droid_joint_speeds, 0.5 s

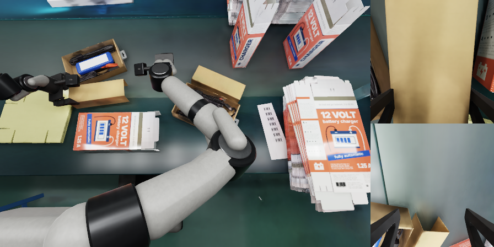R joints -51 52 -61 -104 -13 36 -48, 528 -200 140, 38 4 -93, 92 4 38, 73. L joints -47 58 -59 -104 9 31 -51, 454 191 97, 10 -30 -95, -99 -14 -6, 79. Camera 130 -278 788, 26 0 -96, -1 -100 -1

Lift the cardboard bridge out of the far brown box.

[0.00, 0.20, 0.00, -0.09, 0.20, 0.09, -0.05, 0.17, 0.09, -0.08, -0.01, 0.11, -0.06, -0.05, 0.04, 0.23]
